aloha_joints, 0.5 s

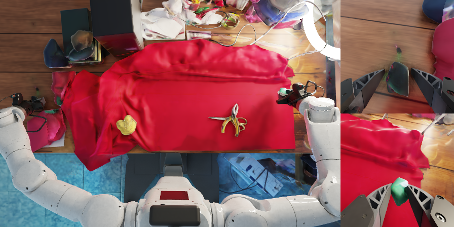R joints 8 -7 -36 -74 72 31 27, 436 -521 69, 43 12 -89, 26 -96 0, 30. L joints 33 -20 1 -30 -78 30 -35, 396 706 20, 42 9 -90, 19 -98 0, 74. Camera 302 5 1123, 3 1 -100, 1 -100 -1
[0.569, -0.356, 0.011, -0.525, -1.367, 0.517, -0.614, 0.83, 0.135, -0.128, -0.629, -1.295, 1.251, 0.544, 0.468, 0.33]

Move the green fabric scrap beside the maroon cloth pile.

[0.584, -0.372, 0.011, -0.506, -1.377, 0.507, -0.618, 0.82, 0.135, -0.128, -0.629, -1.295, 1.251, 0.544, 0.468, 0.00]
